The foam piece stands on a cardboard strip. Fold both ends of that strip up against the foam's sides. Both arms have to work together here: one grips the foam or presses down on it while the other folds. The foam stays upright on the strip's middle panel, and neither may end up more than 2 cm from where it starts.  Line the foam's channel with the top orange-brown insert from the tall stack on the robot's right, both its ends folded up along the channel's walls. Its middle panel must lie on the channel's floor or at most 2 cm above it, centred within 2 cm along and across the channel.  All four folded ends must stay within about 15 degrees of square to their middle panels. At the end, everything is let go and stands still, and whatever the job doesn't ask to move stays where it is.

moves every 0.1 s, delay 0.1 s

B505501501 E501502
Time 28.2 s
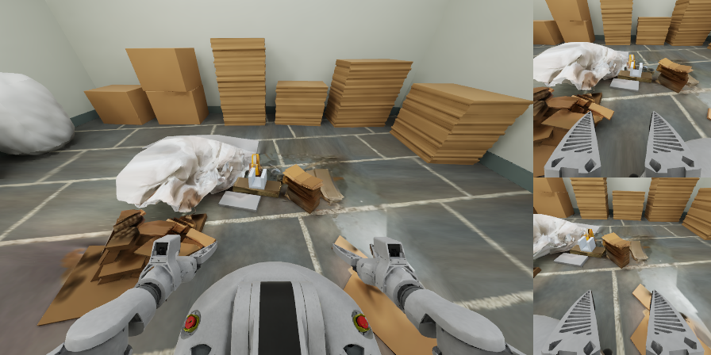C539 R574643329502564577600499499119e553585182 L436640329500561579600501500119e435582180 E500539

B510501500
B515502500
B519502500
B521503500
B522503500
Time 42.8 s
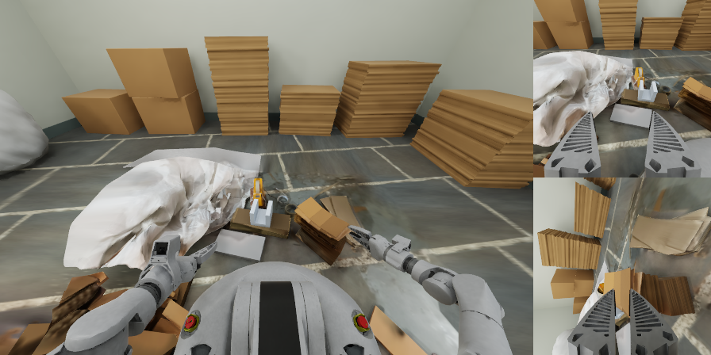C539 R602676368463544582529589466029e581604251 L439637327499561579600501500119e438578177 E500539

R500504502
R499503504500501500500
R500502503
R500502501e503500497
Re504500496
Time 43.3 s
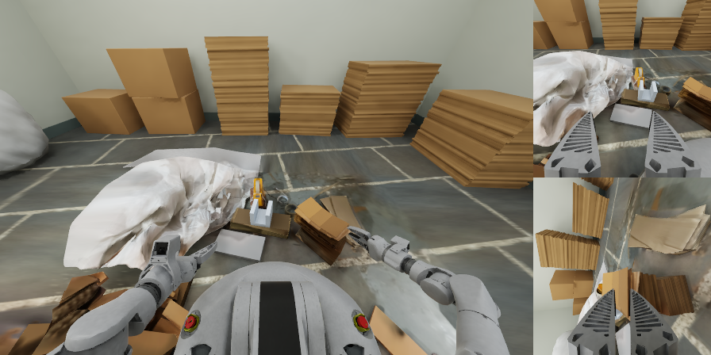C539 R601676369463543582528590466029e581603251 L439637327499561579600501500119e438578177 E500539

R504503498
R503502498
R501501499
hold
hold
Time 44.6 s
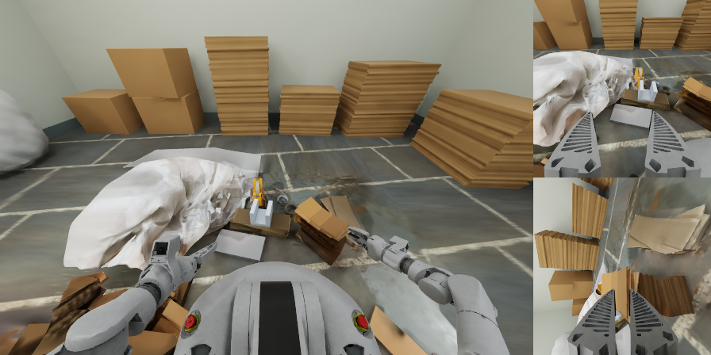C539 R601678369464544582529589465029e581603251 L439637327499561579600501500119e438578177 E500539

R497501503
R497502504
R497502505
R496502505e504499501
R497501503e505499499
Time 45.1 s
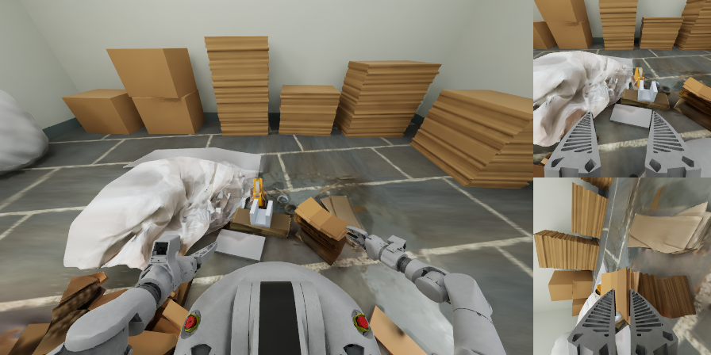C539 R599679371464543582528589465029e581603251 L439637327499561579600501500119e438578177 E500539

R501503500
R500504500
R498504502500500501500
R498502503
R499501504
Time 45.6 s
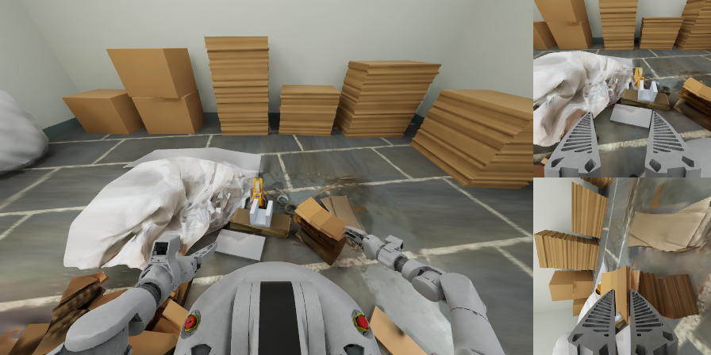C539 R599680371464543582527590465029e581603251 L439637327499561579600501500119e438578177 E500539

R498501504
R498501504
R498501504
R498501504
R498501504
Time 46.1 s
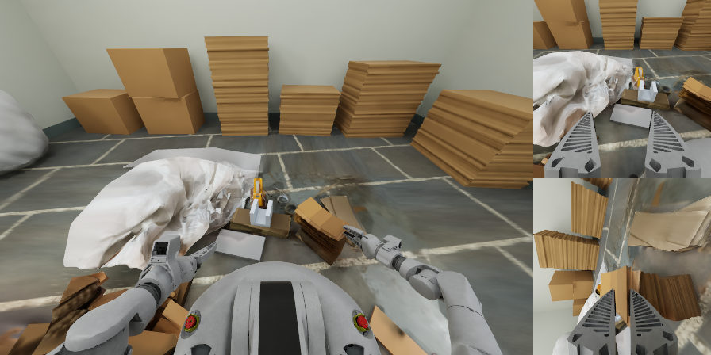C539 R598681373464543582528589465029e581603252 L439637327499561579600501500119e438578177 E500539

R497501504
R500500500
R500500500
hold
hold
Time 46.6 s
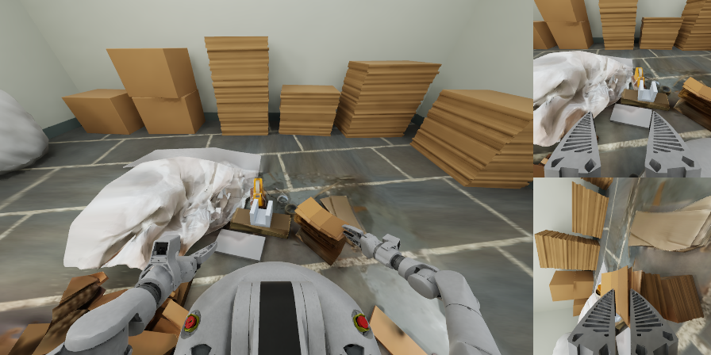C539 R598681373464543583528590465029e581603253 L439637327499561579600501500119e438578177 E500539

R499500501
R498500503
R496499505
R494498507
R493496507
R493494507
R493492507
R494490507
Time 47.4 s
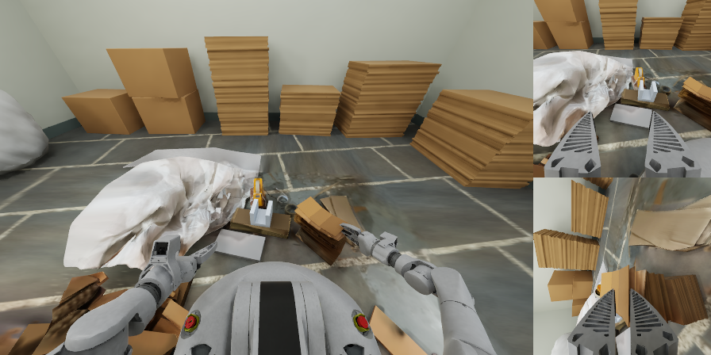C539 R595680376464544582528589465029e579603254 L439637327499561579600501500119e438578177 E500539

R495489507
R494489507
R495493506
R495497506
R496499505
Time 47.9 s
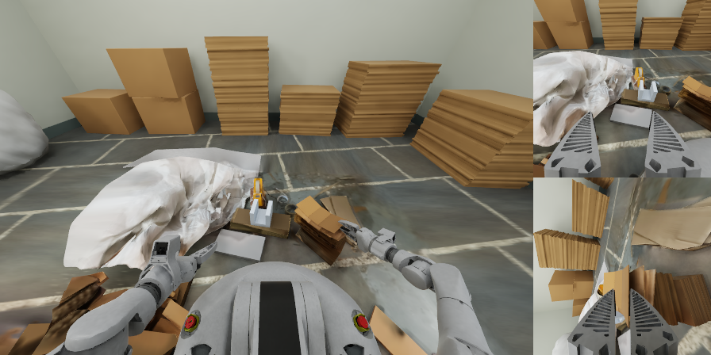C539 R594677378464544582528589465029e577604255 L439637327499561579600501500119e438578177 E500539

R495500505
R497500504
R497501504
R497502504
R496502504
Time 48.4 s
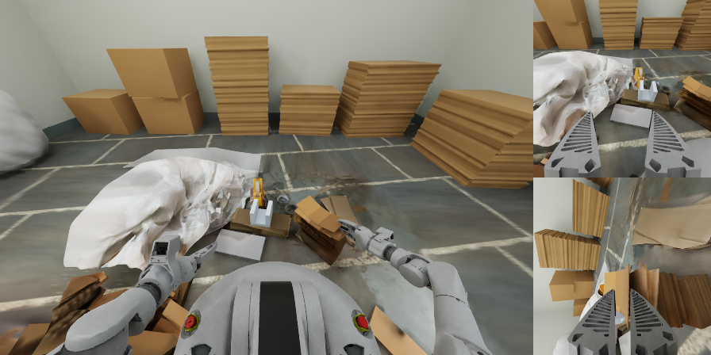C539 R592678380464544582528589465029e577603256 L439637327499561579600501500119e438578177 E500539

R496502504
R496501505
R498500504
R498499502
R499499501
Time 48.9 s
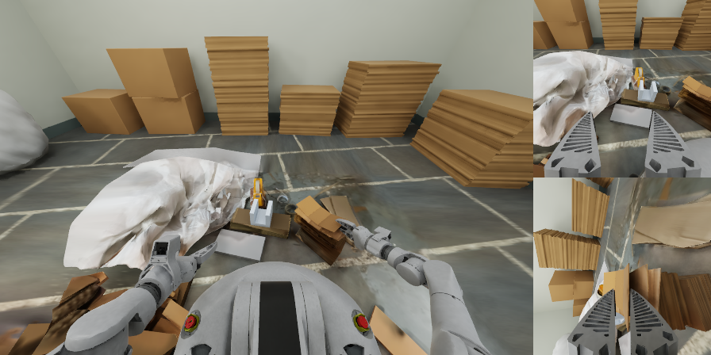C539 R591678381464544582528589465029e577603257 L439637327499561579600501500119e438578177 E500539

hold
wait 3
R499501502500500500471 L500500500500500500460
R498503502500500500471 L500500500500500500460
R498503502500500500488 L500500500500500500460
R499502502 L500500500500500500460
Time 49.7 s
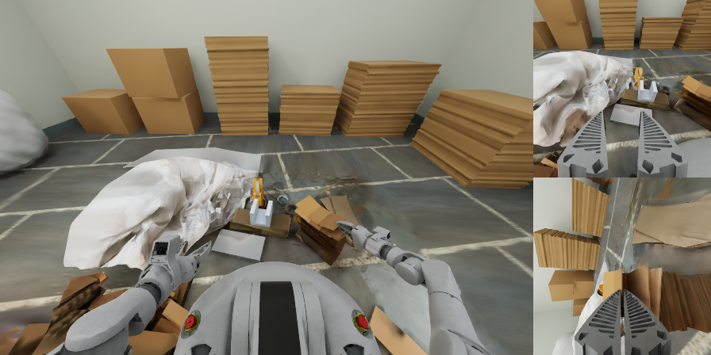C539 R591679381464544582528589465002e576603257 L439637327499561579600501500067e438578177 E500539

L500500500500500500460
R501499500 L500500500500500500460
R501494500 L500500500500500500474
R501489500 L500500500500500500492
R499486499
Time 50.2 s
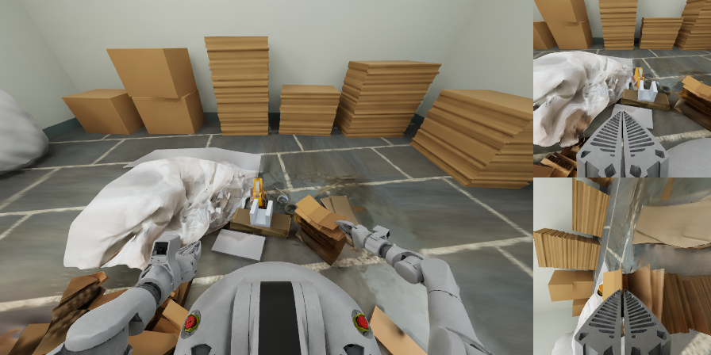C539 R591677383464544583528589465001e576603257 L439637327499561579600501500000e438578177 E500539

R498486497
R499486497
R499491498
R499491498
R499488498499500500499
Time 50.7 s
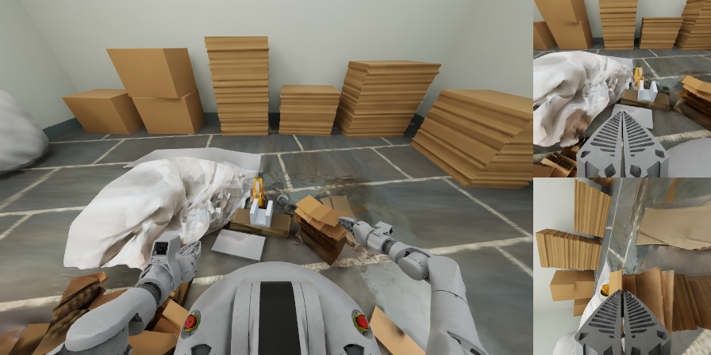C539 R591671382464544582528589465001e574604256 L439637327499561579600501500000e438578177 E500539

R499485498
R498485498e501502491
R498488498e503502490
R503491496498500498499
R503488498
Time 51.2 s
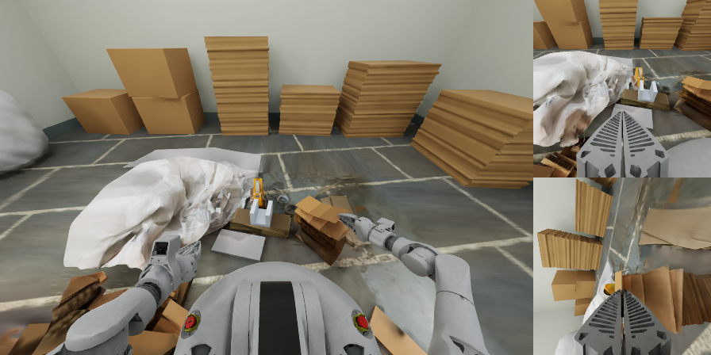C539 R591665382465545582529589464001e574604254 L439637327499561579600501500000e438578177 E500539

R499484499
R498484500e502501493
R498483500499500499499e505501491
R503490497
R503489498 L501501501
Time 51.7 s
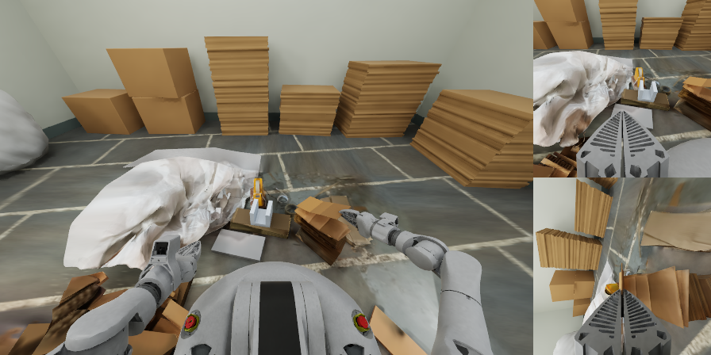C539 R590657382465547581530588462001e574604252 L439637327499561579600501500000e438578177 E500539

R501487498 L502502501
R499484498499499500499e506500493 L502503501
R498483500e509500491 L501502502499500501500e494504505
R504487498499500498499 L501502502e494505506
R504488498 L503501502
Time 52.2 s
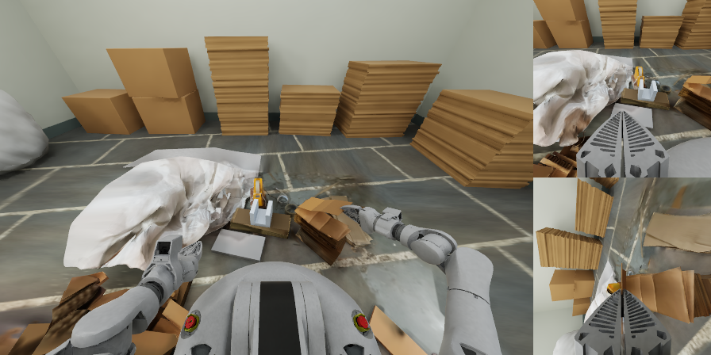C539 R590650382465548580531587462001e576605251 L440638327499562578600502500000e437580179 E500539

R500486498499500499499 L504503504499501500500
R497486498498499499499e508500491 L505506505498501500500
R494483500e511500489 L506508506498500500500
R501488497499499498499 L506507506498500500500
R499489497 L504507505498500500500
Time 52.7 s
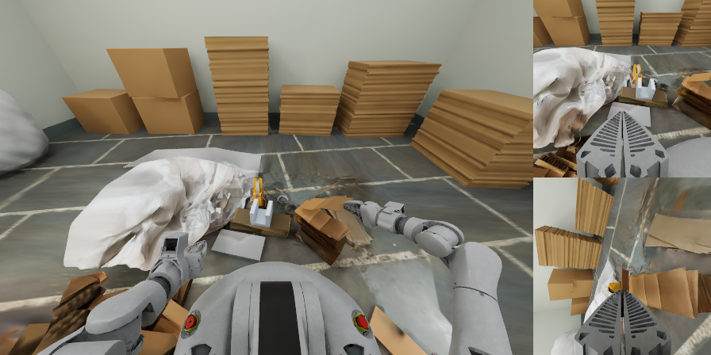C539 R589643382465550579532586461001e578604249 L443641329501564577600501498000e436584183 E500539

R494490498499498498499 L505507506498501501500
R490492498499497498499 L507509507497501501500
R488493499499496499499e510499494 L507510508497501501500
R487492500500496499499e512498494 L507509508497501501500
R493495498499497498499 L507509508
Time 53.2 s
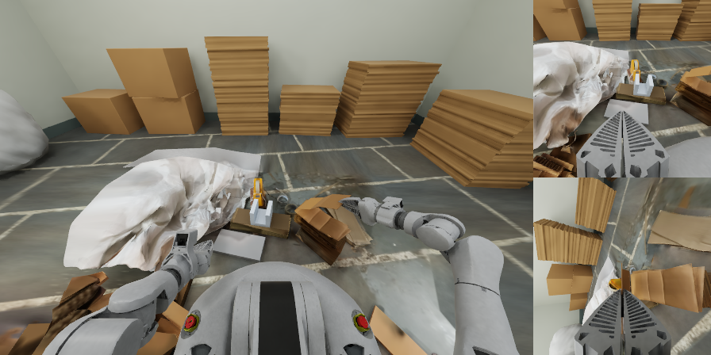C539 R584639382462551577536585461001e580604248 L447645332502568573600501496000e435589190 E500539

R495497497 L504506506498500501500
R492498498499497499499 L503507505
R486498499499496499499 L505507506498500501500
R484497499500495499499e509498496 L507509507497501500500
R484496499500495499499e511498495 L506508507497501500500
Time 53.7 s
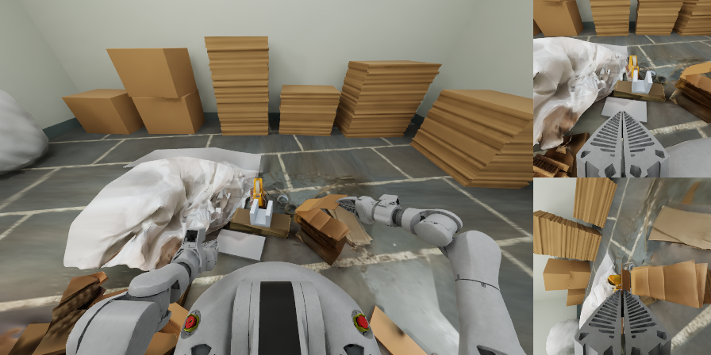C539 R578638381458553574539584462001e582604248 L450649335502571570600501495000e435594197 E500539

R488498498500496498499 L507508508498501500500
R489499498500496499499 L507508507498501501500
R487500498499496499499 L506508506498500501500
R485499498499496499499 L506508507497500501500
R484498499500495499499e508497499 L506509507
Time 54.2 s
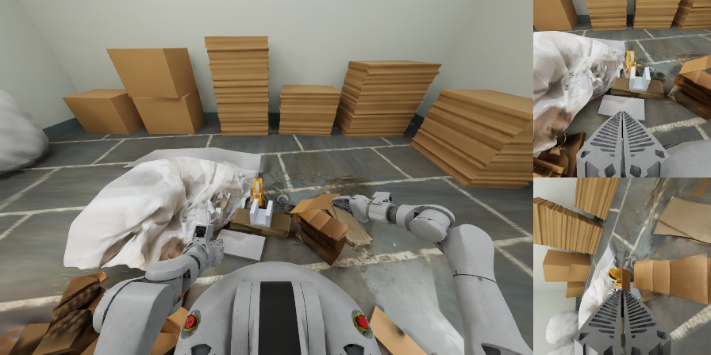C539 R572638381455555571543583464001e585603248 L455653338504574567600501494000e436598205 E500539

R484497499500495499499e511497499 L506508508498501500500
R488498499499496499500 L507508507497501500500e500507517
R488500498499496499500 L508508507
R487498500500496499499 L508508507498501501500
R486498499500495499500 L508508507497501500500
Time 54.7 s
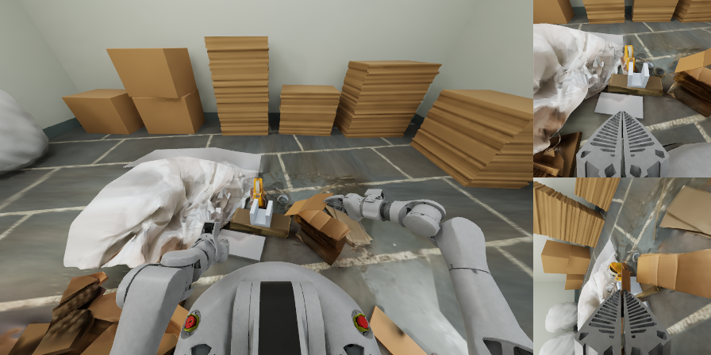C539 R564637380450555567547582467001e587602249 L458658341504577564600501492000e436601213 E500539

R485498498499495499499e509497502 L508508507
R485499498499495499499e510496501 L509508507497501500500
R489499500500496498500 L510509507497501500500
R488498500500497499499 L507508506496501501500
R487498500500496499500 L507508506496501501500e464496529
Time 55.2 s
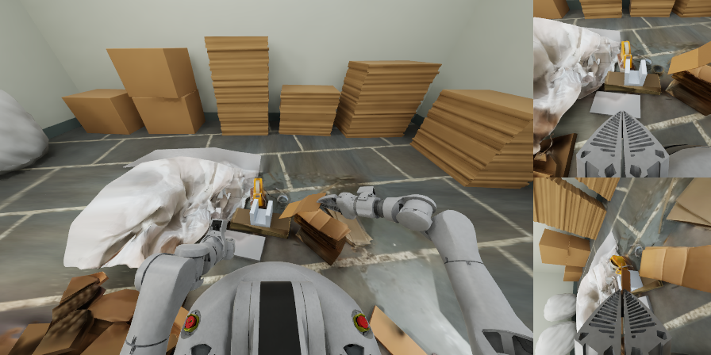C539 R557637380446557562551581470001e589601251 L464662344506579561600500490000e435603220 E500539

R486499500500496499500 L504508507496501502500e468497531
R485499499500496499499e508496504 L500509510496500503500e478498530
R485501498499496499499e509496503 L500509511497500502500
R488499500499496499499 L506508510498501501500
R490498501500497499499 L507507507
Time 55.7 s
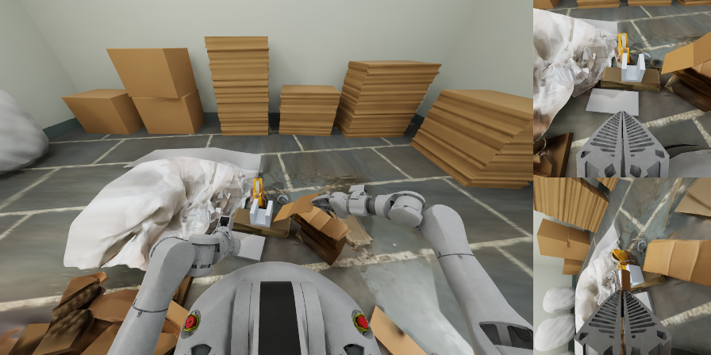C539 R549638379443558558554580473001e591600253 L467666347506583556599501489000e427602231 E500539

R490500500500497499499 L507507506498501500500
R487503498500496499500 L508508507497500500500e497500520
R486504499500496499499 L508509509497500500500e498500522
R486503499499496499500 L506508511498500501500
R485502499499496500500e504497506 L508508510498501500500
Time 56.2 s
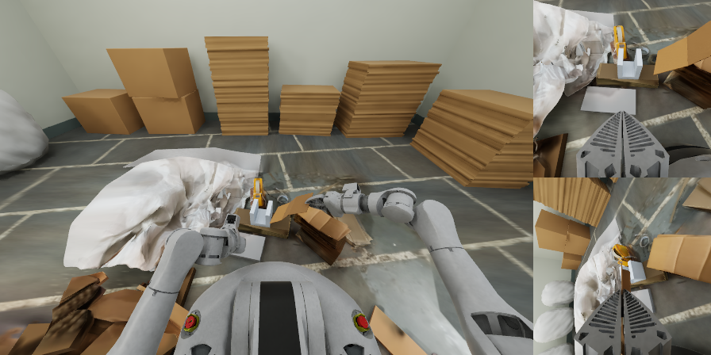C539 R543639379441560554557578476001e590600255 L470671350506586551599501487000e427602239 E500539

R489501499e506497503 L508506507
R492501501500498499500 L504502503
R489502500500497499500 L503500501e493497506
R487502500500497499500 L502500500e491497506
R487504499500496499500 L497500502
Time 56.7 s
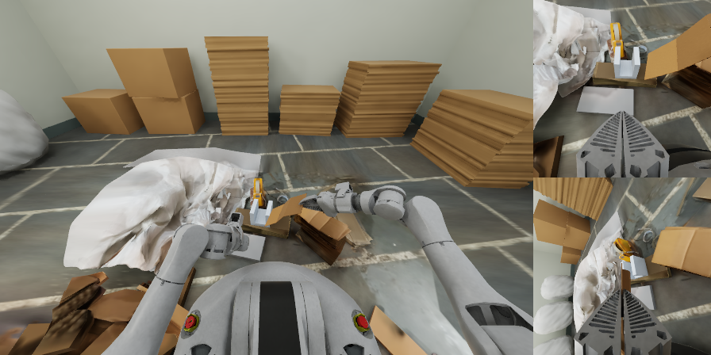C539 R536640379439561551559578478001e591599258 L473672351507586550599500486000e426602243 E500539

R485504499500496499500
R490502500
R489501499500497500500
R488504499499497500500 Le492497506
R485504499499496500500 Le491496506
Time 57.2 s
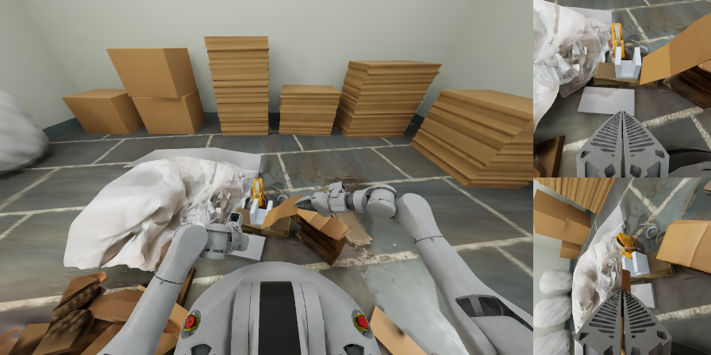C539 R530642378437561547560577481001e589599260 L473672351507586550599500486000e425602243 E500539

R485503499500496499500e501497507 L497500501
R485503499500496499500e501497507
R494501501
R493501502500498499500
R489503500500497499500 Le492496506
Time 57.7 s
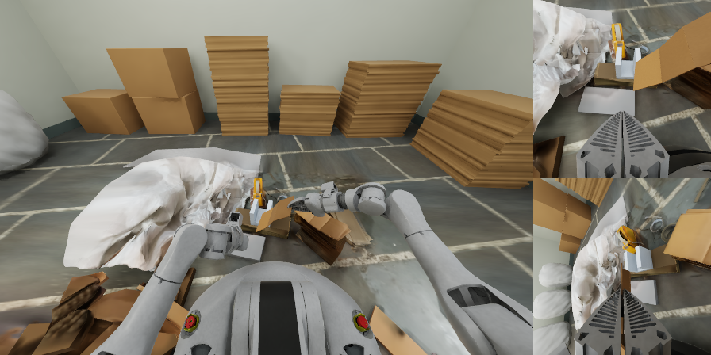C539 R524644378435562543562576484001e588598264 L472672352507586550599500486000e423601244 E500539

R488503500500497499500 Le491496507
R488503499500497500500 L497500501
R488503499499497500500
R489502499
R492501499500498500500
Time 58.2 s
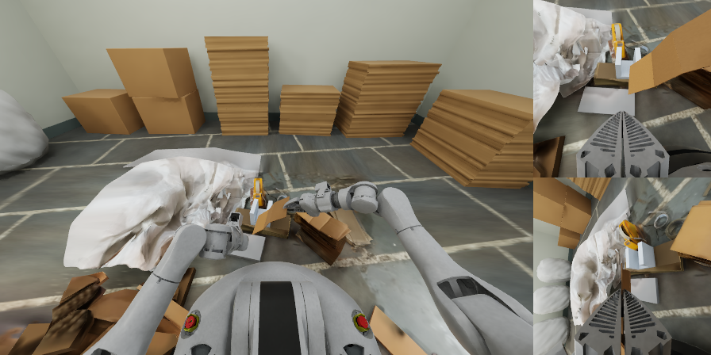C539 R518645378434563540564576486001e587598266 L472672352507586550599500486000e421600245 E500539

R493501499500498500500e503498504 Le494496506
R493502499500498499500 Le493496506
R496500501500499499500 L497499501
R495501501
R495502500500499500500
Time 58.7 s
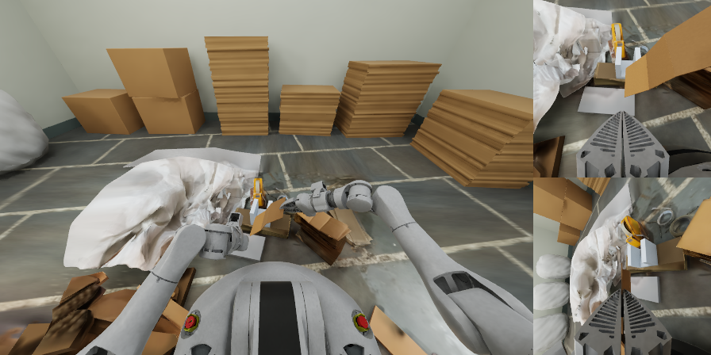C539 R515646377433564538565575488001e586597268 L472673352507586550599500486000e419599246 E500539

R495502500500498500500
R496501500
R495500499 Le494497506
R495501499499498500500 Le494496506
R495501499e503497505 L498500502
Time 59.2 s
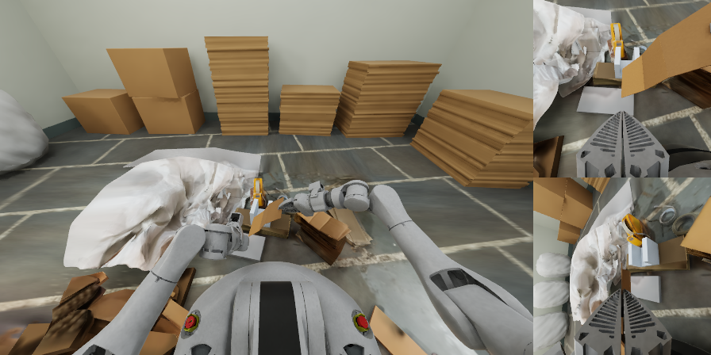C539 R513647377432564536565575489001e586597269 L472672352507586551599500486000e418598246 E500539

R495500500
R497500501500499500500
R496500501
R496501500
R495501499500499499500
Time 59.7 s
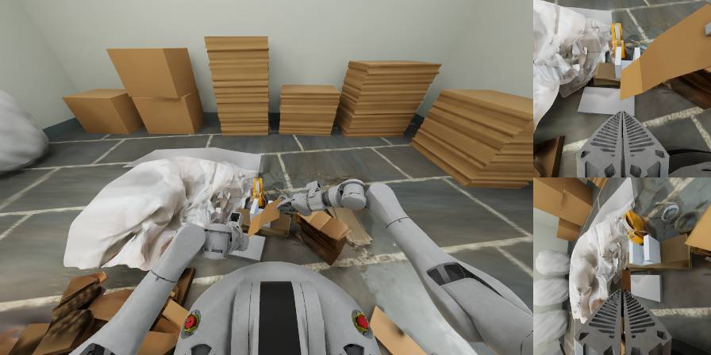C539 R510648377432564535565575489001e586596271 L473672352507586550599500486000e417598247 E500539

R497500499 Le496497505
Le496497504
L498500501
hold
hold
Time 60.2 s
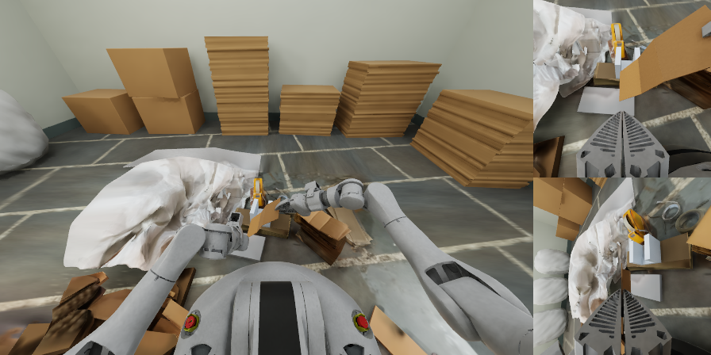C539 R510648377432565534566574490001e585596272 L472673352507586550599500486000e416597248 E500539

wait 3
B506501500
B511502500
B515502499
B519503499
B521503499
B521503499
B522503498
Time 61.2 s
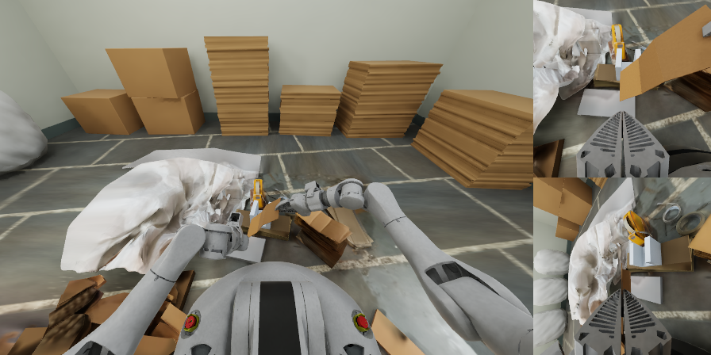C538 R511649379433565536566574489001e585597272 L473674354508586550599500485000e415598251 E500539

B522503499
B522503499
B522503499
B522503499
B522503498
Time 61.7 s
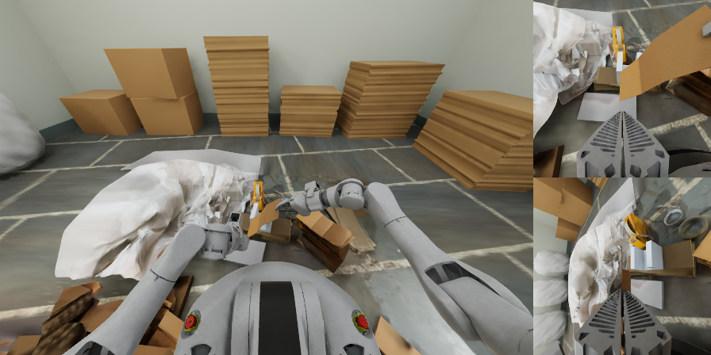C540 R508653375432565535566574490001e584601270 L471678350507586550599500486000e414602246 E500539

B522503498
B522503498
B522503498
B521503498
B521503498
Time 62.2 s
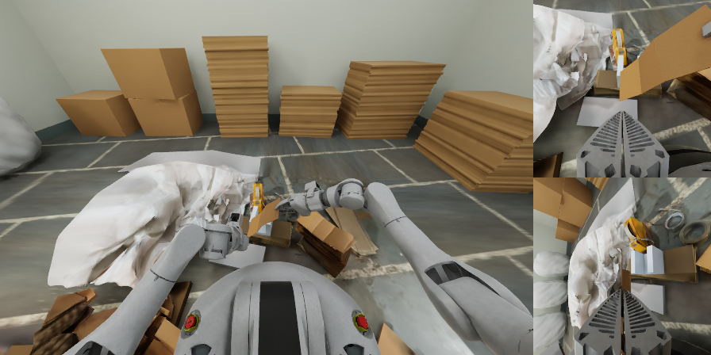C539 R510651378432565535566574489001e585599272 L473675353507586550599500486000e416600249 E500539

B521503499
B521503499
B522503499
B522503498
B522503498
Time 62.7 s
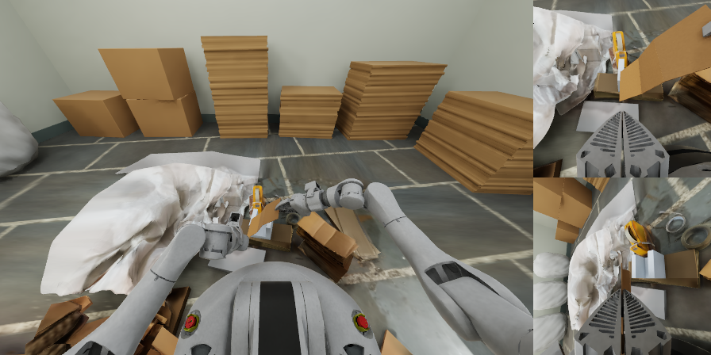C539 R510651378432565535566574489001e585599272 L472675353507586550599500486000e415600249 E500539

B522503498
B522503498
B522503498
B522503498
B522503498
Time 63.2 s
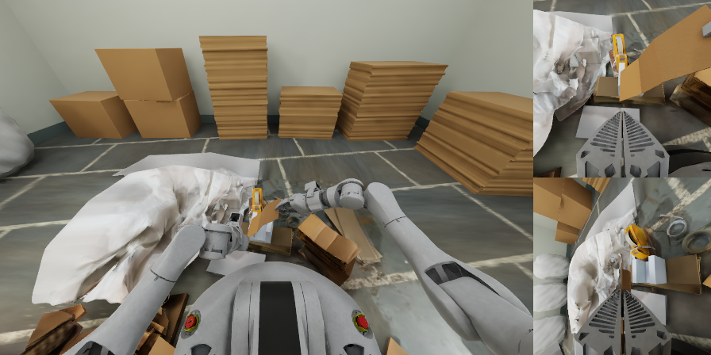C539 R513650383432565535566574489001e587598277 L475675358507586550599500486000e418599254 E500539

B522503499
B522503499
B521503498
B521503498
B521503498
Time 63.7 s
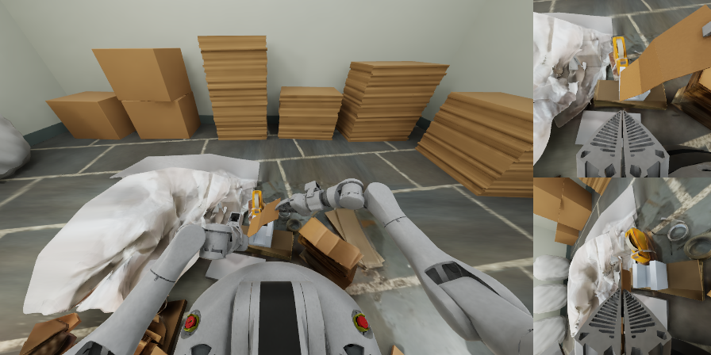C539 R510649378433565535566574489001e585598272 L473674353507586550599500485000e415598249 E500539

B522503498
B522503498
B522503499
B522503499
B522503499
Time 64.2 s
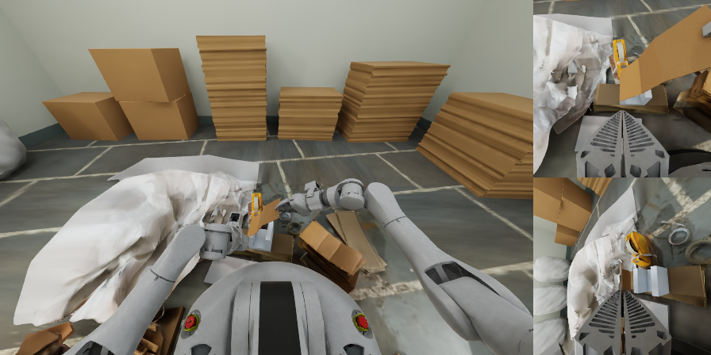C539 R510648380433565535566574489001e584596274 L473672355507586550599500485000e415597252 E500539

B522503498
B522503498
B522503498
B517503498
B512503498
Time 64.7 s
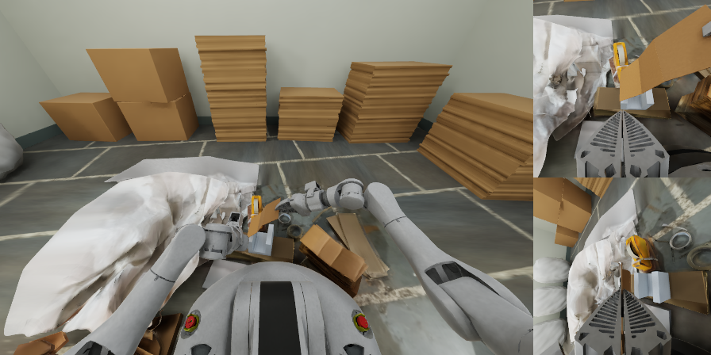C538 R511648379433565536566574488001e584596271 L473672354508586550599500484000e414597251 E500539

B508503499
B505503499
hold
hold
hold
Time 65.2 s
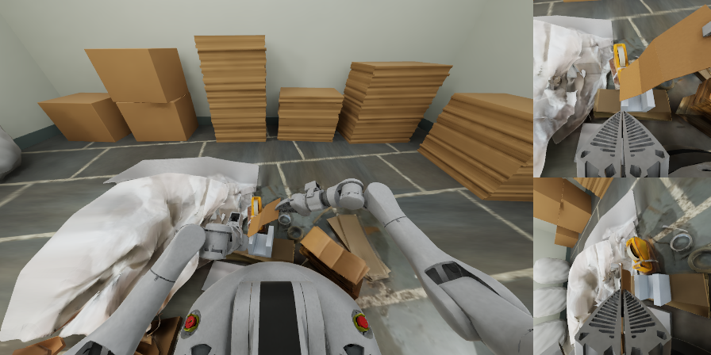C539 R508650377432565535566574490001e583598271 L471675351507586550599500486000e414599247 E500539

hold
R498506498
R497512497
R496516496500500499500
R498516496
R498516497499500498500
R499518497499500497500
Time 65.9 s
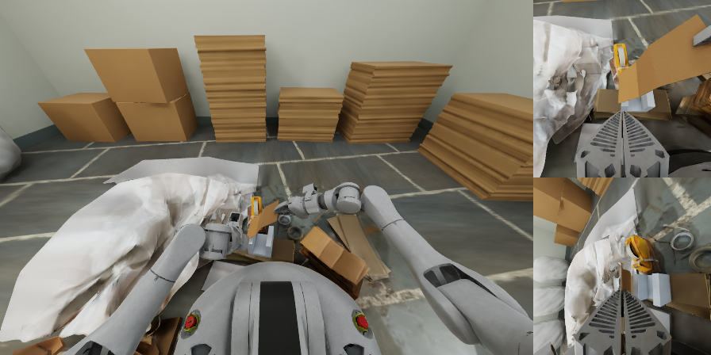C539 R506657373433566535567573490001e581601267 L471676349507586550599500485000e413601246 E500539

R499517498499500497500
R500512500
R500512501500501497500
R501515502499501495500
R500517500499501495500
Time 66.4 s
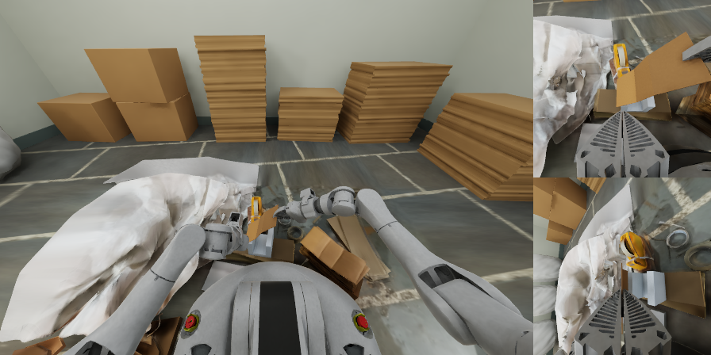C539 R505664372437570533571570490001e580601267 L471676349507586550599500485000e413601246 E500539

R501511502500501497500
R502511501500501496500
R502515500499501495500
R501515501499500495500
R501510502499500496500
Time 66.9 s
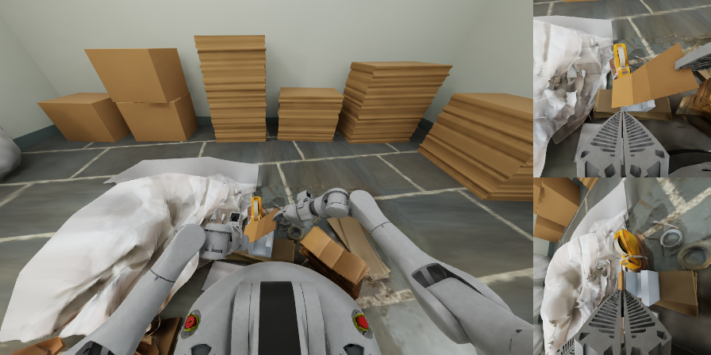C539 R505670372442574533576564489001e577602267 L471676349507586550599500485000e413601246 E500539

R502509503500501496500
R501510502500501496500
R501511501499501496500
R501511501499501497500
R501507502
